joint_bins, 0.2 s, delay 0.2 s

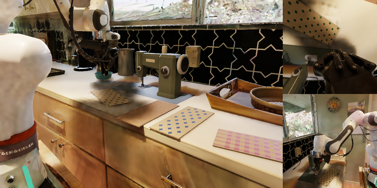R joints 33 8 1 -122 1 139 18, 497 335 92, 10 9 -99, -25 97 6, 20. Camera -74 -563 293, 65 70 -29, 73 -68 0

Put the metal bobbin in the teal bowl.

130 137 128 140 128 128 131 1
